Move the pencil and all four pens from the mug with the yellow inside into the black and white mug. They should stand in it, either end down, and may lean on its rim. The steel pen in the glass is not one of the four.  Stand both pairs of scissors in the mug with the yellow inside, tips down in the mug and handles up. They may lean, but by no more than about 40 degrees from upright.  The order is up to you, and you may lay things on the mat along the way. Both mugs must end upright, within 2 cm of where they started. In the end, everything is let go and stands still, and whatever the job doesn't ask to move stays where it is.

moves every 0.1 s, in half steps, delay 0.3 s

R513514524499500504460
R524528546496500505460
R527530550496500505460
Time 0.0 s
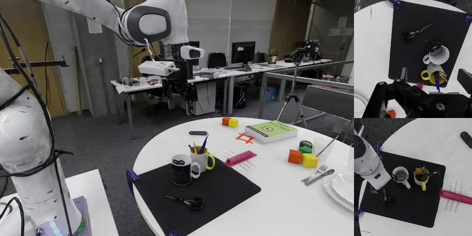C522 R502558407506600502435503576087e392466356

R539536564497500508461
R547540573497502509471
R552542581497502509480
R555546591496504511489
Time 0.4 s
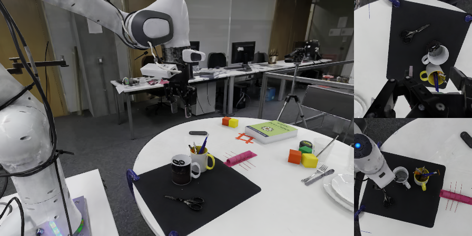C522 R503561411505600500434503575061e396466358

R556548595496504511500
R558548596498504512500
R558548596498504512500
R556548595498504512500
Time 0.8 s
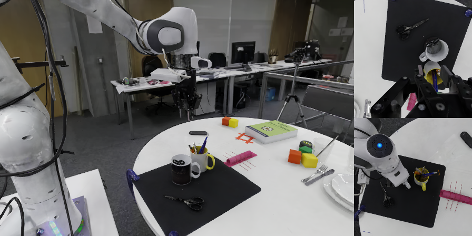C522 R508568420501600497433503574036e408465365

R555546593496504511500
R552546594495504513500
R551546592495502515500
R550544589495502515500
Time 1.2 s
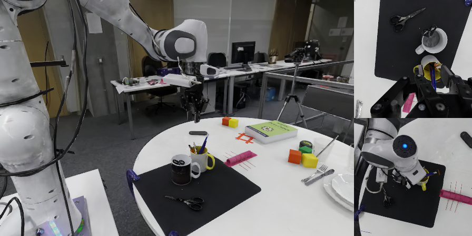C522 R515575431497600495433502574036e421468374

R552546590495504515500
R551546592495504513500
R549544591495504513500
R538530568496504511500
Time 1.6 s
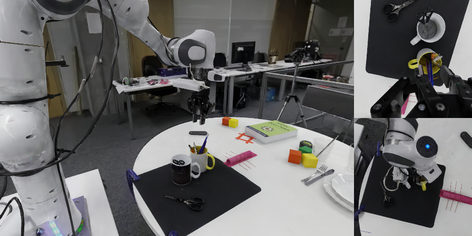C522 R522583444492599492433500574036e435474384

R535526563496504511500
R532522555497504509500
R530518555497504509500
R527516552497504508500
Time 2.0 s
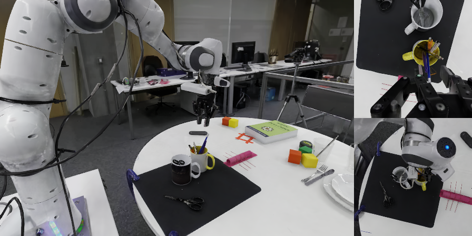C522 R527589453488599490433499574036e444481391

R521514543497504508500
R519510538498504506500
R514508532498504506500
R513506530498504506500
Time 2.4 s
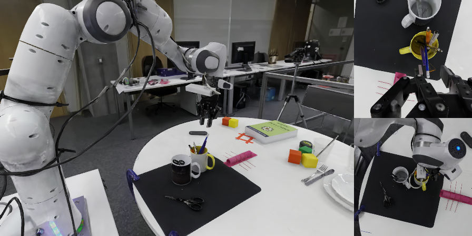C522 R530592459486598489433498574036e450487396

R512504527498504506500
R512504527498504506500
R512504527498504506500
R509502522
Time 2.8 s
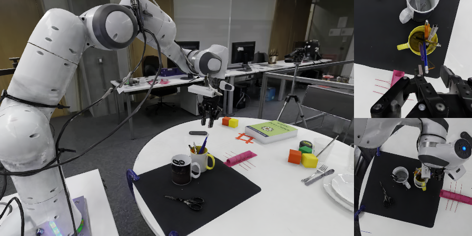C522 R532594462484598488433498574036e453492399

R506500519
R504498514
R501496511
R501494511
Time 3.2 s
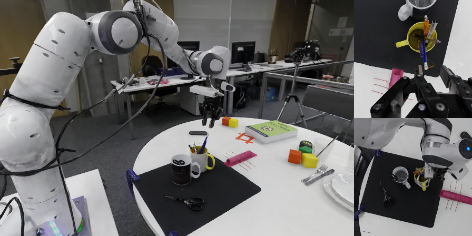C522 R534596464483598487433498574036e455494400

R499494510
R499496510
R499498508
R501500504
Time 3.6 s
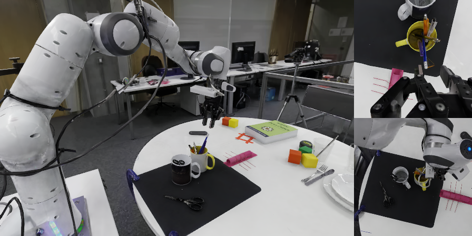C522 R534596465483598487433498574036e455495401

hold
hold
hold
hold
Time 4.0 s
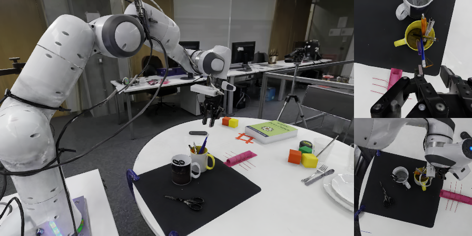C522 R534595466481597487434497575036e456497402

hold
R502524494
R504550489503500499500
R503568486
R501576485
R498566487
R496552488
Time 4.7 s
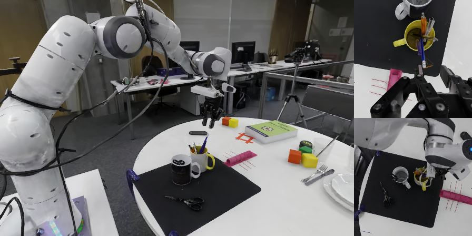C522 R534598466481597487434497575036e457498402

R493534489
R493520489
R495510490
R497504490
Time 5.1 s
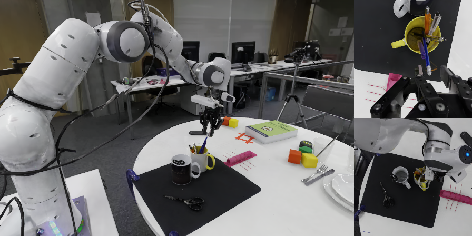C522 R533608464480597487435497576036e458500403

R497500490
R497500490
R497500490
R495498490
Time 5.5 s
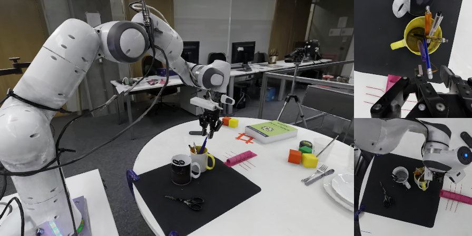C522 R533609464480597487435497576036e458500403

R494494492501500498464
R494492494500498500464
R497494497500498500467
R498498499500498500476
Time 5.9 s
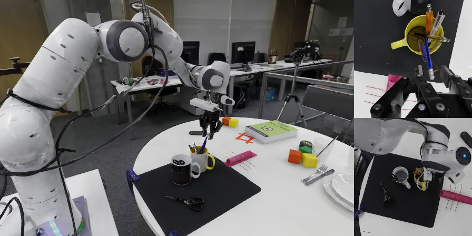C522 R533610464482598488435497576034e458499402

R500502500500498500485
R501504503500500500493
R501504503500500500493
R501504503500500500493
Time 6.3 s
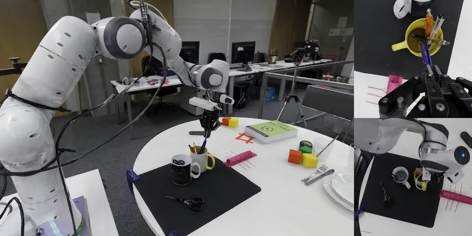C522 R532609463482598488435497576007e457498402

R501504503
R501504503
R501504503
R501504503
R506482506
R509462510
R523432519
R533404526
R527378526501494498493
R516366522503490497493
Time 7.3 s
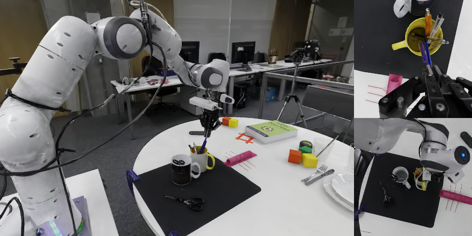C522 R533608463482598489434497575007e457497401

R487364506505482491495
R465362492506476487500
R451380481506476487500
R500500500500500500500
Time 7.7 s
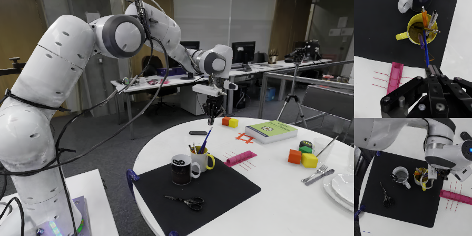C522 R538590468486599491431497573000e455494400

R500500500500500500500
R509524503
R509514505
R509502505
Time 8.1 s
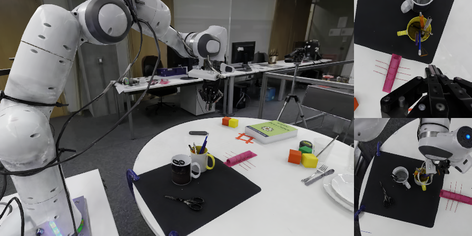C522 R535578468490599494426497568000e449488397

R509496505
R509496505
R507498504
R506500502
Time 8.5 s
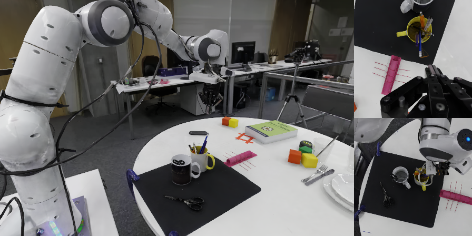C522 R535581468489599494426496568000e450489398

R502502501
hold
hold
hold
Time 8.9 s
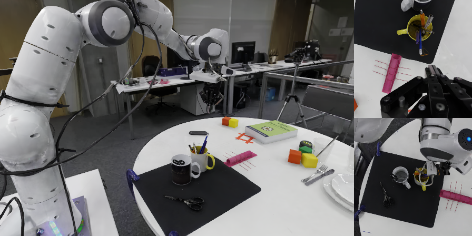C522 R536580468490599494427496568000e451489398

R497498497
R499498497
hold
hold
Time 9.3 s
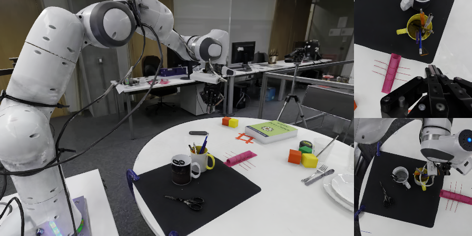C522 R536580469489599494427496568000e451490398

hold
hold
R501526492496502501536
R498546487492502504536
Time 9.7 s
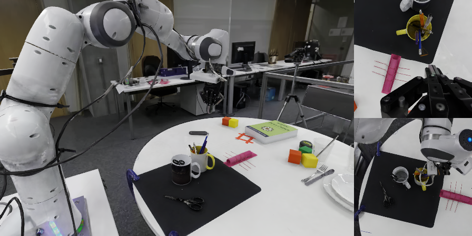C522 R536580469489599494427496568000e451490398

R498546487494502504533
R500550487494502504524
R502546488494504504516
R504540489495504502507
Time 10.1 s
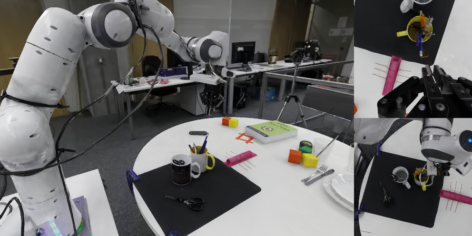C522 R535584468487599492428496569020e452491399

R503534491
R504524493496502501500
R506518496
R506516496
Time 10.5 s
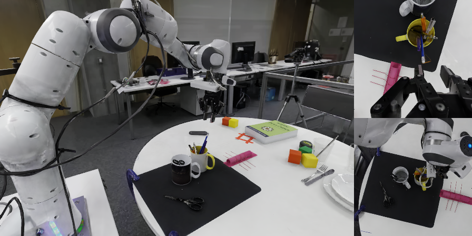C522 R535590466485598490429496570036e454493400

R506516494496502499500
R506518494
R506520494
R506516496
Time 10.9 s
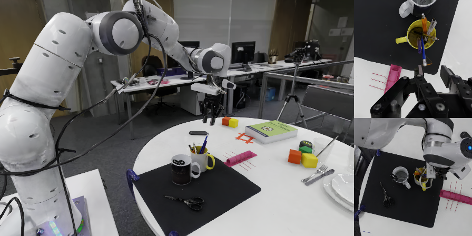C522 R534593465483598489430496571036e455495400

R508510496
R509504499
R509502499
R509500499
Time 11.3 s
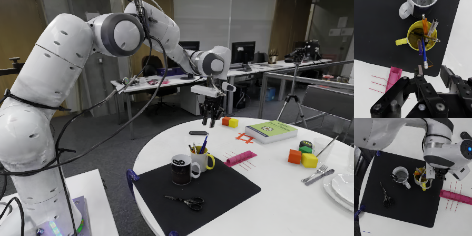C522 R534596465482598487430497571036e456496401

R509502499
R504502499
hold
hold
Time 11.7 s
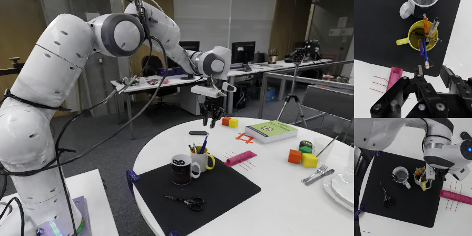C522 R535596464483598487430497572036e456496401

R497502501
hold
hold
hold
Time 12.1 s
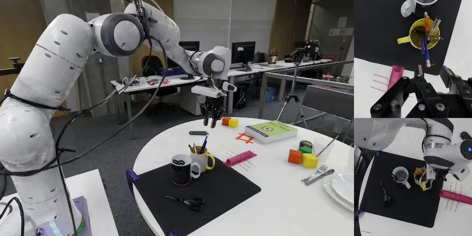C522 R535596465484598488430498572036e456496401

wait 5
R496522499499500502500
R495548496
R493562496
R491570495
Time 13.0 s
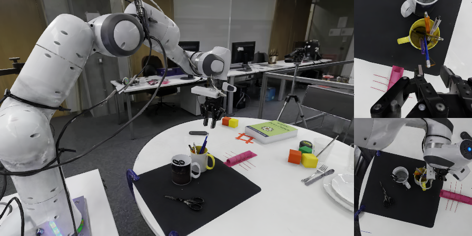C522 R535596465484598487430498571036e456496401

R492558493
R494544494
R494524494
R493512496
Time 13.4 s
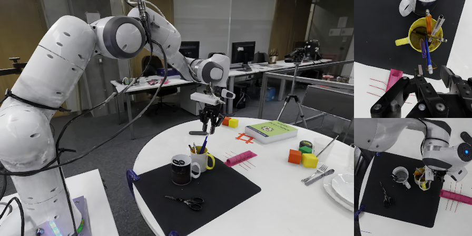C522 R534605464483598487430498571036e457497402

R495504496
R497500497
R497496497
R499496497
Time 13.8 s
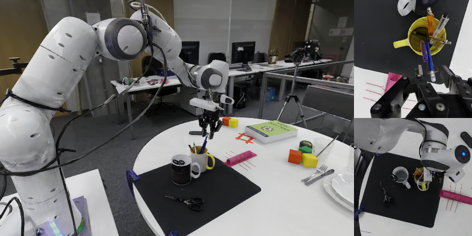C522 R533610463483598487430498571036e457498402

R499494497
R499494497
R499494497500500500464
R499494497500500500464
R499496497500500500467
R496496499500500500476
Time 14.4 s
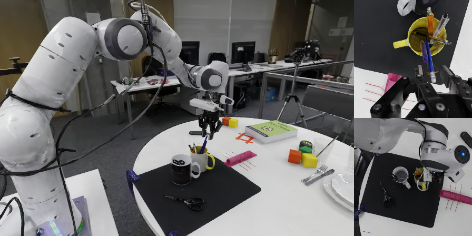C522 R533610463483598487430498571035e457498402

R496498499500500500485
R496498499500500500492
R498500499500500500492
R500500500500500500492
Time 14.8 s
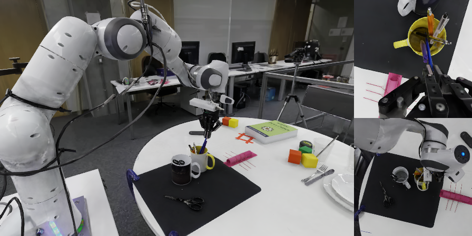C522 R533610463484598487430498571008e457498402

hold
hold
hold
hold
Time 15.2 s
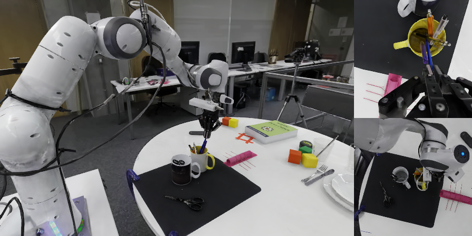C522 R533609463483598487430498571008e457497402

R503484503
R506466506
R516442516
R524424523
R525406526
R524398527499500502492
R504392514504498493492
R485388499509496486492
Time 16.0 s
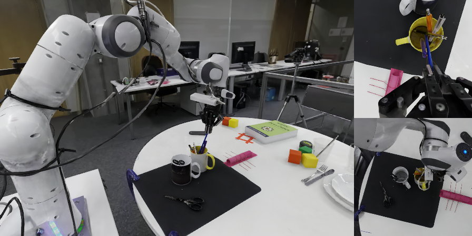C522 R535602464485598488430498571007e456496401

R463390483510496482492
R448392472513496479492
R443412468511496481492
R446430467510496484492
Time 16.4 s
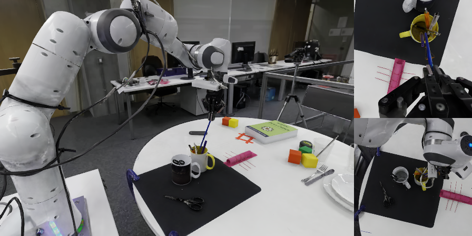C522 R538586466490599491430499571007e453492399

R458460475506496489492
R472484484502498494492
R484502492
R492508499
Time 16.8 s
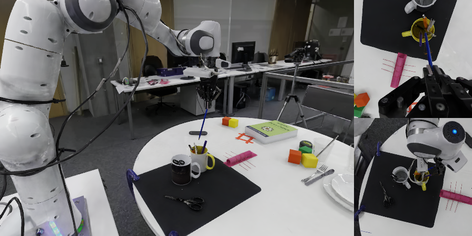C522 R532572463500600497429502570007e442480392

R497508503
R500504506
R500502506
R500500506
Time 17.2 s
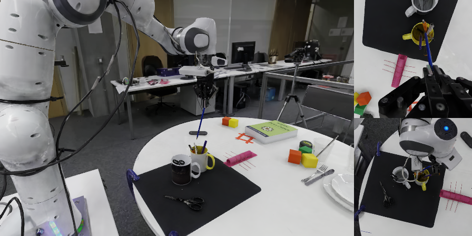C522 R530571461501600497429503570007e438477389

R501500504
hold
hold
hold
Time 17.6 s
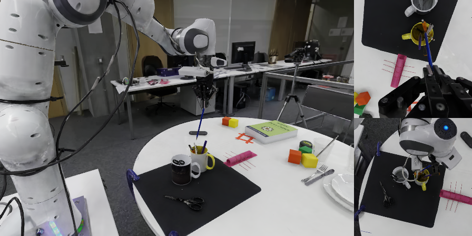C522 R529571461501600497428503570007e437477389

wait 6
R480492485
R457486466503500499492
R448484461
R430492446503498497492
R416504437
R416512437504498495492
R418532438
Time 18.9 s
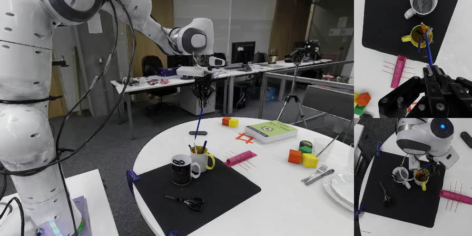C522 R527570460502600498428503570007e435475387

R422548439
R435548448
R446562454
R456570457
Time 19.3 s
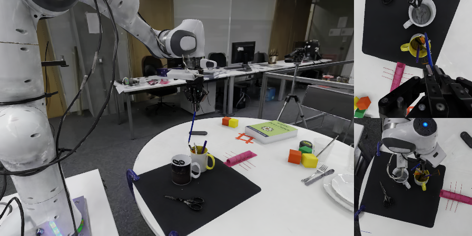C522 R518573453504600498428504569007e427470381

R467554466
R472558465
R476560464
R481546468
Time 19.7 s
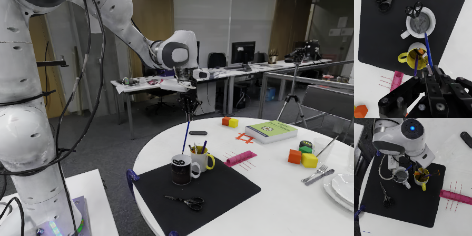C522 R512582448504600499428504569007e424469379

R484550467
R487548470
R489548471
R493544472
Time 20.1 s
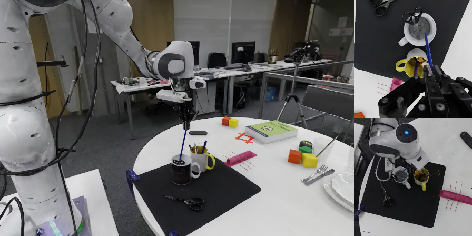C522 R508590445504600499428504569007e424469379

R494540475
R497534478
R496530480
R496528480
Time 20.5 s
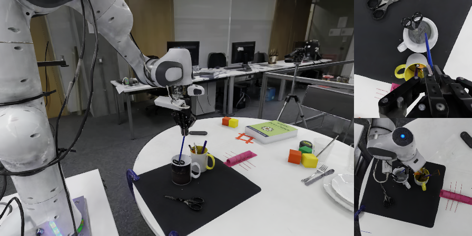C522 R507596443504600499428504569007e425469379

R496526480
R498526480
R498522480
R500518483501500498518
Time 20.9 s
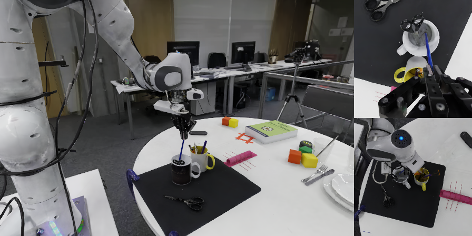C522 R506600442504600499428504569007e426470380

R501514484501500498518
R501510485500500500518
R501508485500500500510
R501506485
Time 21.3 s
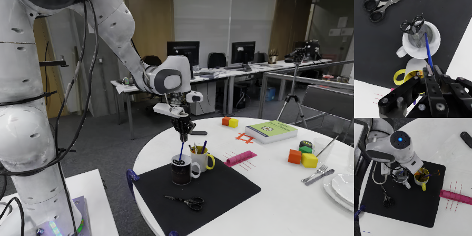C522 R505602441505600500428504569012e426470380

R501506485
R500506487
R499504489
R499502496
